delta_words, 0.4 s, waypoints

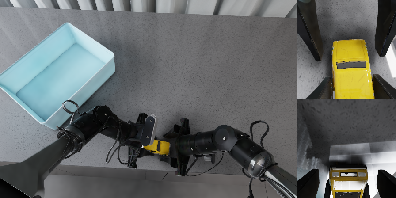R 55 664 140, -60 80 8, -15 -1 -99, 67. L 9 665 148, 64 75 -14, -18 -2 -98, 46. Camera 686, 0 91 42, 100 0 0

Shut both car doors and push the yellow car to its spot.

R right 11 up 10 near 2 tipaway 0 open 1 L close 4
